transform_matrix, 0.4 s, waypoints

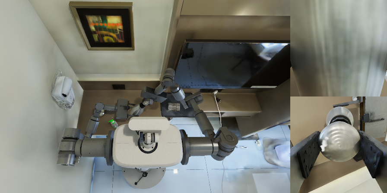R 370 -9 374, 3 38 -93, 12 92 38, 46. L 371 64 194, 0 -95 -30, -100 1 -3, 89. Camera -139 33 1461, 45 -3 -89, -2 -100 2
right matrix: -0.992 0.124 0.034 0.370 0.127 0.918 0.376 -0.009 0.016 0.378 -0.926 0.374; gripper: 0.046
left matrix: -0.035 -0.999 -0.003 0.371 -0.300 0.013 -0.954 0.064 0.953 -0.033 -0.301 0.194; gripper: 0.089

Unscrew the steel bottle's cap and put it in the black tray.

right matrix: -0.992 0.120 0.032 0.370 0.123 0.917 0.380 -0.009 0.016 0.381 -0.924 0.371; gripper: 0.034
left matrix: -0.049 -0.956 0.288 0.458 -0.130 -0.280 -0.951 0.102 0.990 -0.084 -0.110 0.224; gripper: 0.076
